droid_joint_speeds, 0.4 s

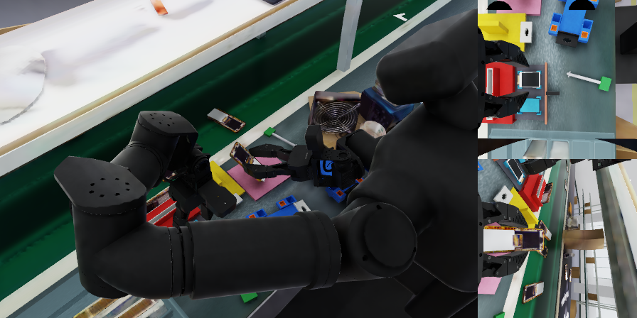R joints -12 -41 66 -125 -36 7 -44, 397 28 81, 85 45 -29, 45 -89 -5, 52. L joints 61 123 44 -111 -18 -36 -58, 349 256 65, 2 0 -100, 1 100 0, 53. Camera -56 497 862, 47 -44 -77, -69 -73 0

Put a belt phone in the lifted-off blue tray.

[-0.68, -0.39, -0.31, -0.54, -1.45, 1.31, 0.81, 0.64, 0.00, 0.00, 0.00, 0.00, 0.00, 0.00, 0.00, 0.51]
